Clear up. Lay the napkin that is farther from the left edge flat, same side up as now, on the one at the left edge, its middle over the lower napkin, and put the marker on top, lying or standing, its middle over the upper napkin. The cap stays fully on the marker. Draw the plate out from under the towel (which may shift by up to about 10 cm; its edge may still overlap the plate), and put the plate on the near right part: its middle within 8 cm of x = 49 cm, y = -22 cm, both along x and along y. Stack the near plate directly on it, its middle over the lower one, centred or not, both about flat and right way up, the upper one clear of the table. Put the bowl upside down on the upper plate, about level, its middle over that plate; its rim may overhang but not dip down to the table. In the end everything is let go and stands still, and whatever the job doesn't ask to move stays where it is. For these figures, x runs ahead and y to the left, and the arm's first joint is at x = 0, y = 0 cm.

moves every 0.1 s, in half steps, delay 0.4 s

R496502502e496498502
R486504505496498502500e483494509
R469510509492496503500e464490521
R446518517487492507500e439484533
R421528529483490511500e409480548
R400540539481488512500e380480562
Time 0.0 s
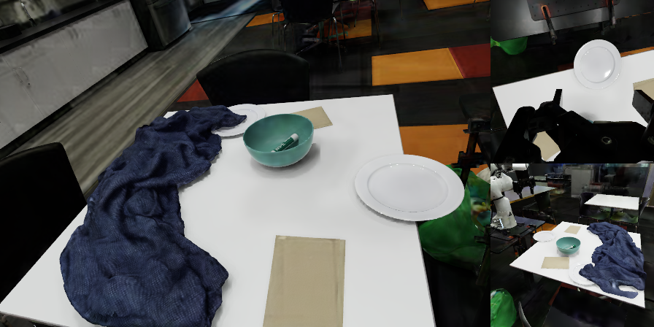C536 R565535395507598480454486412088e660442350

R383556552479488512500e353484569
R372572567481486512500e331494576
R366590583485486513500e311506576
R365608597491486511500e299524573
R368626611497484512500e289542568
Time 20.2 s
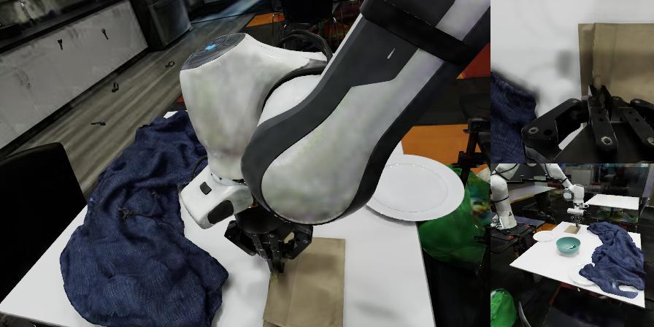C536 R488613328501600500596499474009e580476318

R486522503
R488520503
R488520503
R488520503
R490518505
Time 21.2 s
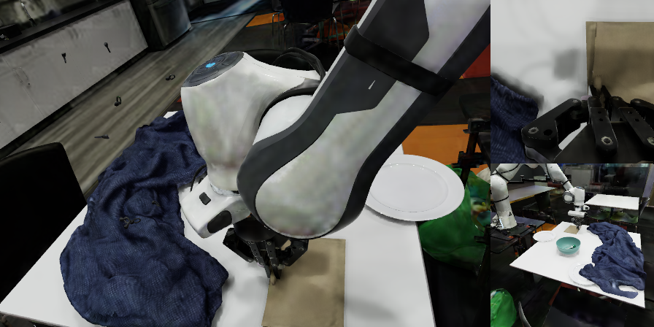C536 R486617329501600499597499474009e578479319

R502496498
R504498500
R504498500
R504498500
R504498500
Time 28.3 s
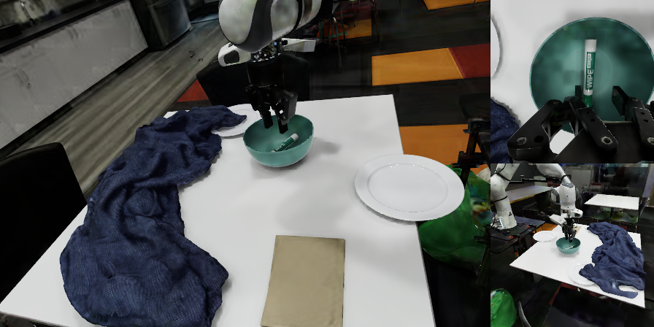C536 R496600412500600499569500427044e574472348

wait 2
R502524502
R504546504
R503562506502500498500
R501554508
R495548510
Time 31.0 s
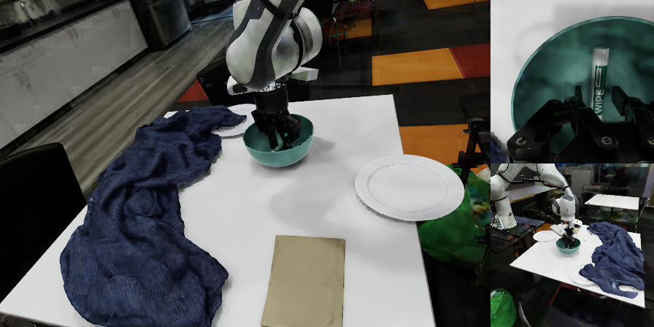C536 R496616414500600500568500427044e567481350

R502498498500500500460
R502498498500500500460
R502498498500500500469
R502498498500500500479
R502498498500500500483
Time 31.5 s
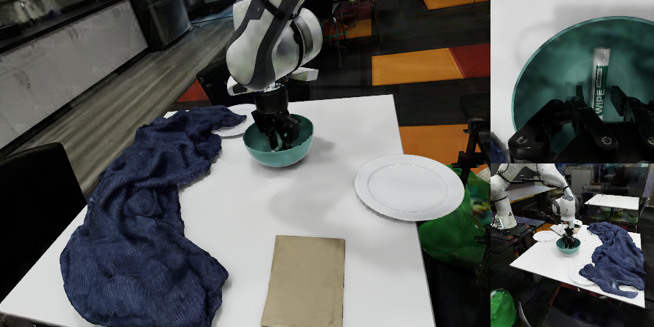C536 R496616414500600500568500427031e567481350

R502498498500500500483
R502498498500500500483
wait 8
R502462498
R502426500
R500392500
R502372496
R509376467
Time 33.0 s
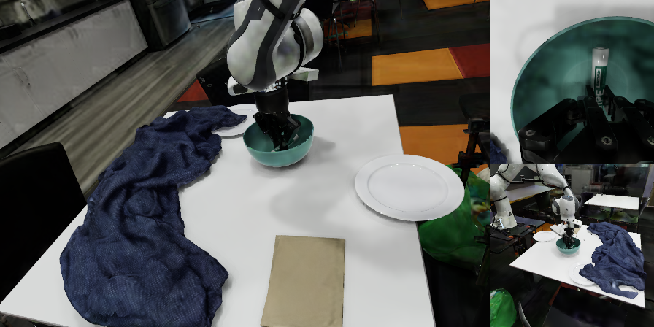C536 R497616414500600500568500427017e568480350

R513388439
R517430397499502494490
R520466365499502494490
R521494349501502494490
R519506351503502494490
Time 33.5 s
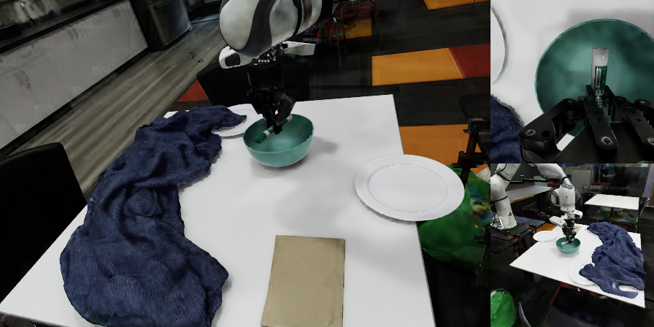C536 R495598412497600501569502428017e574472346

R514506359506502497490
R510502364506504499490
R508500366506504499490
R506498366
R504498366
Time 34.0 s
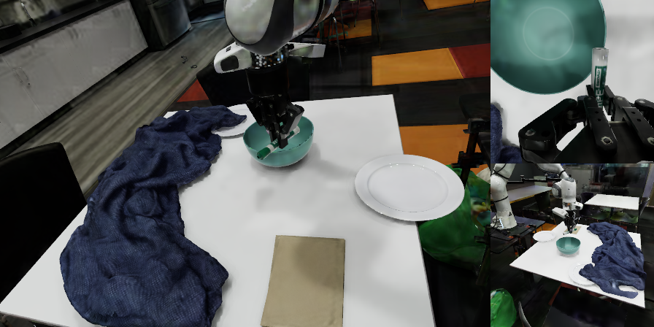C536 R497596383499600498570499428017e583464336

R500500363
R500500363
R498502363
R496516367
R495530373
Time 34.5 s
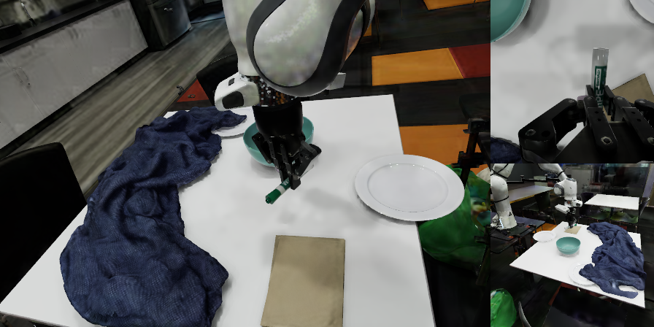C536 R500599355500600498569498428017e588463326

R490564411504504502490
R485594444506504503490
R477596482506504501490
R472586504506506501490
R465558511504504500490
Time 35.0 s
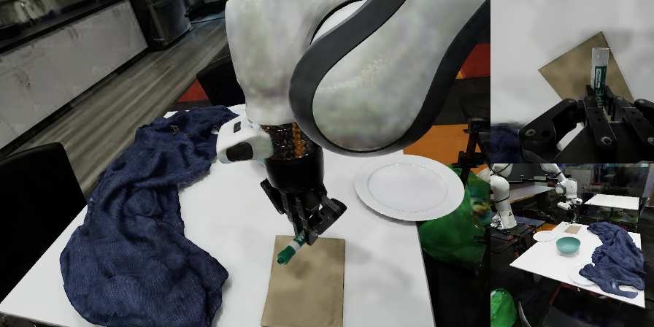C536 R502603327500600497570498429017e592464318

R463532509
R465514505
R468506501
R470506499
R472506500
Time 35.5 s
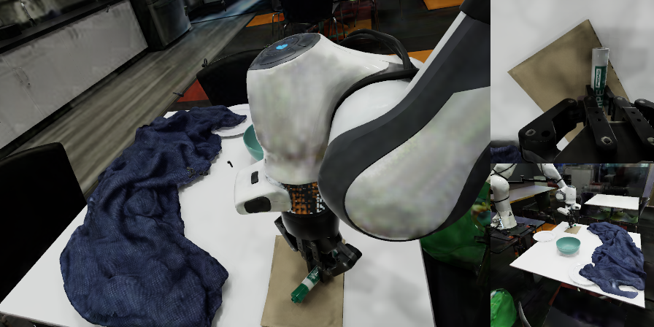C536 R504616325501600500569499427017e588470314

R478508500
R486508503
R494508501
R500504500
hold
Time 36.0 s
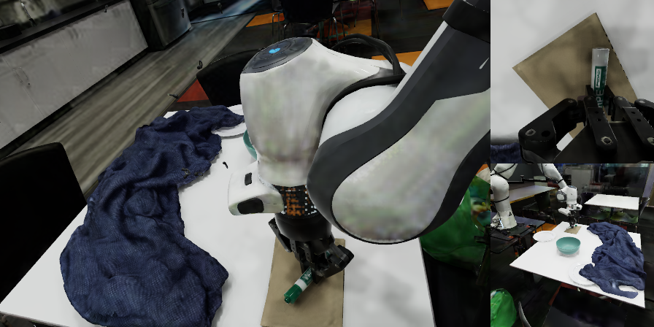C536 R500615325500600499568500427017e587472314

R504498496
R504496496
R504496498
R504496498
R504496500
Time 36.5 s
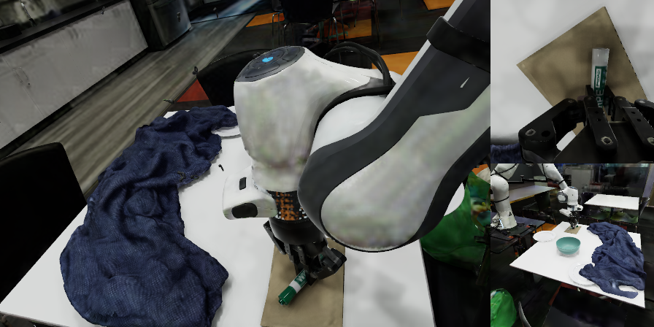C536 R499617325500600500569500427017e585474313

R502496500
R502496500
R502496500
R502496500
R502496500
R502496500
R502496500
R502496500
R502496500
R502496500
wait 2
R504500500
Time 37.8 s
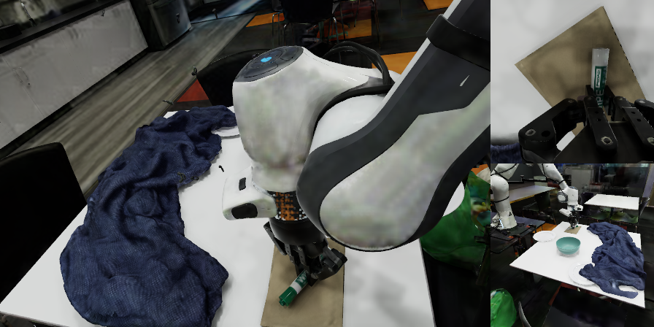C536 R499617325500600500569500427017e585473313

R504502502
R504502502
hold
hold
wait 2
R498500498502500502514
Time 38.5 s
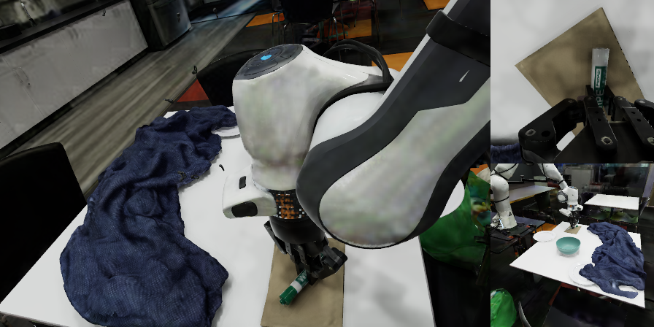C536 R500616325500600499568499427017e586473314

R500500498502500502511
R500500500502500502511
hold
R496500504
R496500504
hold
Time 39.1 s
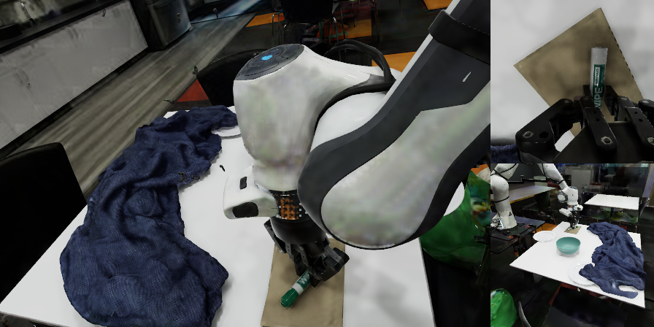C536 R500616325501600499569499427029e586473313

hold
hold
hold
hold
hold
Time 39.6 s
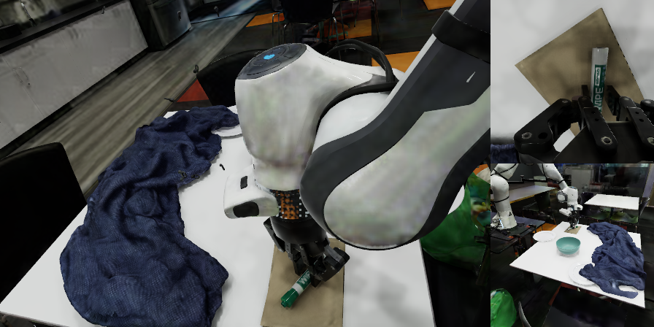C536 R500616325500600500569500427028e586473313

hold
R497456508
R496410518500504500500
R491394557500520502500
R494396592496534502500
R495414624496544502500
R496430642496546502500
R491444646496548502500
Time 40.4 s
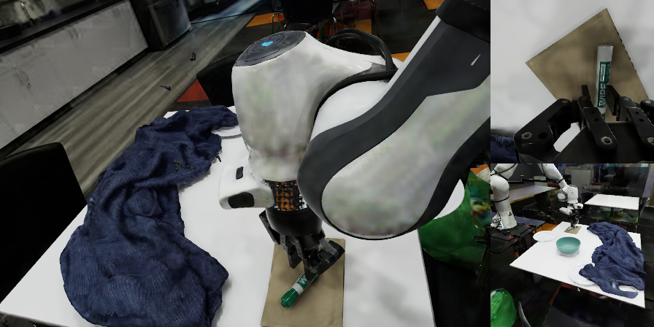C536 R497609328496600502566504425028e588470315

R486452641496548502500
R482460641496550502500
R478466641496550504500
R472474640495550506500
R464478639493550507500
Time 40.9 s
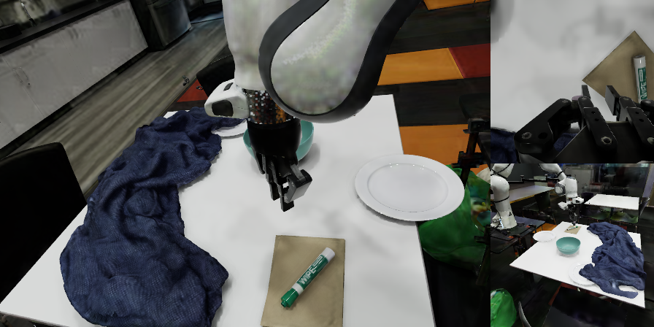C536 R494595355492600502540506409028e590463322

R460488641493550507500
R455496647495550506500
R453506650498550504500
R451512652500550504500
R448518654500550504500
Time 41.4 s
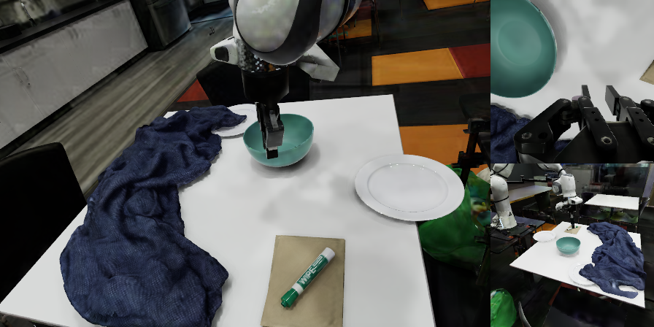C536 R491589383487599504507505400028e586463331

R448520654500550504500
R448528654500552504500
R448536656497552506500
R449552652498542504500
R449566650498530502500
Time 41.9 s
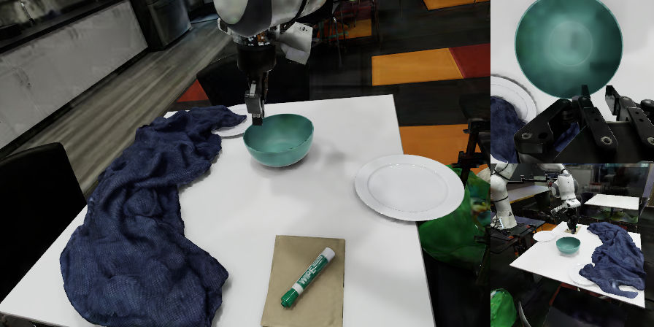C536 R486588412483598508473503404028e577470340

R449588642498522500500
R452602638496518500500
R453616622496516498500
R456624609496514498500
R460624573496508498500
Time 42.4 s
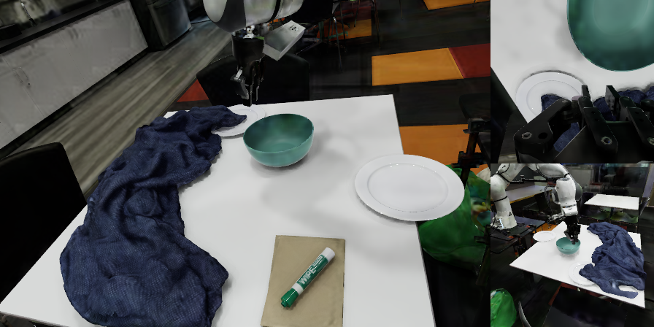C536 R481592441481597514448502415028e567482351

R462622541
R467594513
R472566500494496499500
R478540496496496500500
R482526496494496499500
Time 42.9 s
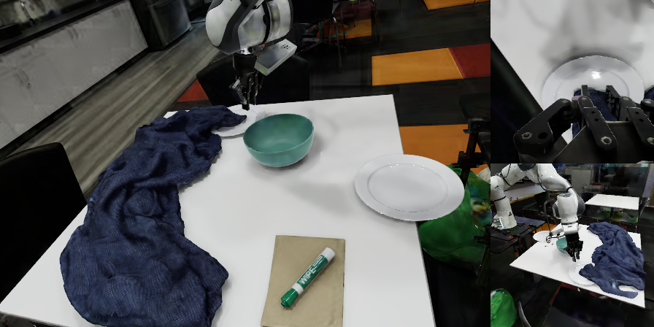C536 R478608460482597516439502421028e561499365

R488522499494498499500
R492524499494498499500
R496524500
R498520498
R496512498
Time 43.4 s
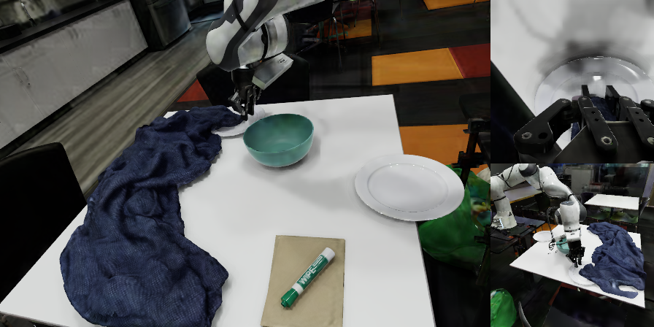C536 R475613460482597516440502420028e560506368

R496504496
R496498496
R500496498
R502496498
R504496498
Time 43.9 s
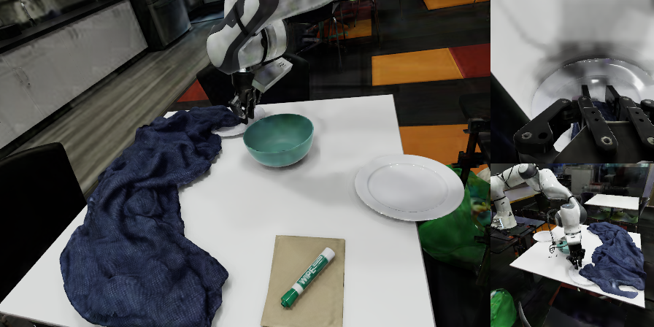C536 R475617460483598514440500420028e560509370

R504496498
R504496498
R504496498
R504496498
R504496498
R504496498
R504496498
R504496498
R504496498
R504498498
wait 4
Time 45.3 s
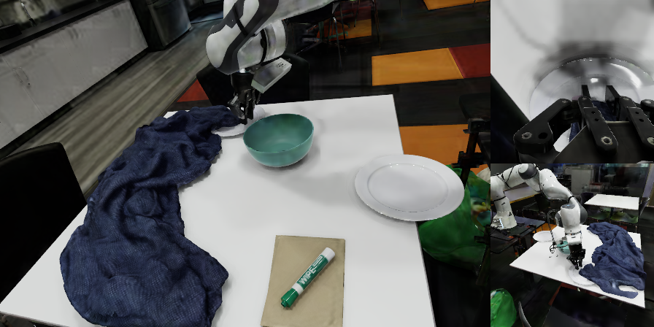C536 R474616460482598513440500420028e560509370

hold
hold
hold
hold
R498504502
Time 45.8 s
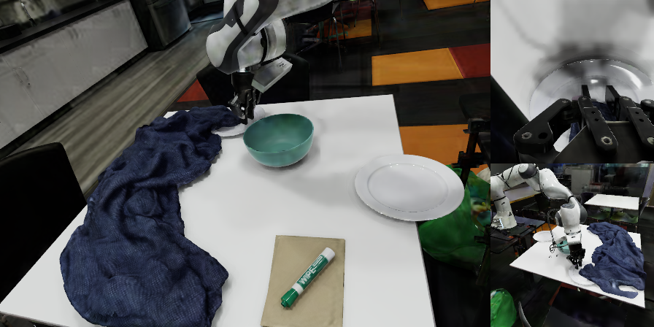C536 R475616460483598513440500420028e560508370

R498514504
R500520504
R502526504
R508528503
R512528501
R528526498
R542524498
R565524490
R588524482
R576526481
